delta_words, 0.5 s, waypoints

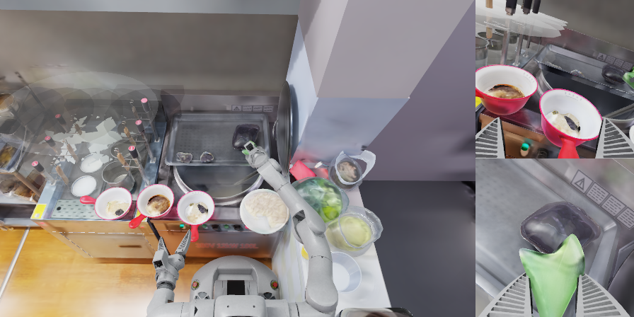R 106 1260 923, -10 69 72, 78 -40 48, 59. L -244 1226 443, -2 38 93, 95 -29 14, 119. Camera 1429, 2 82 57, 100 -2 0

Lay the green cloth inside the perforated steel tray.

R right 5 down 19 away 12 cw 1 close 3
